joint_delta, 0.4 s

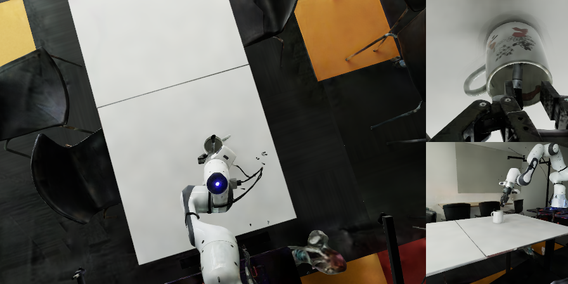R joints 1 34 -9 -114 12 168 -6, 679 -113 154, 32 -8 -94, 22 98 -1, 32. Camera 613 -89 1557, 8 -2 -100, -31 -95 0

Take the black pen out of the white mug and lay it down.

R495506504509511506499499
